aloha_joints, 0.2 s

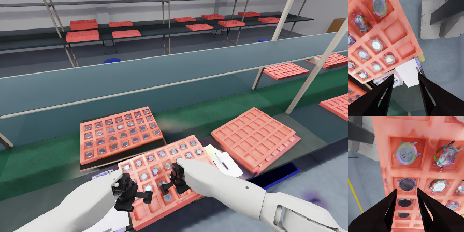R joints -39 -20 74 76 40 -25 74, 508 16 112, 0 -1 -100, 88 48 0, 46. L joints 12 52 -44 -109 -38 37 78, 409 244 197, 1 0 -100, -100 8 -1, 56. Torso joints -55. Base. Camera 157 60 948, 74 -1 -68, -1 -100 1
[0.216, 0.908, -0.771, -1.904, -0.667, 0.646, 1.359, 0.62, -0.674, -0.352, 1.285, 1.318, 0.692, -0.442, 1.285, 0.51, -0.055, 0.000, 0.000, 0.000]

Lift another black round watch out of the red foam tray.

[0.216, 0.907, -0.766, -1.904, -0.667, 0.646, 1.359, 0.64, -0.673, -0.351, 1.285, 1.318, 0.692, -0.440, 1.285, 0.50, -0.055, 0.000, 0.000, 0.000]
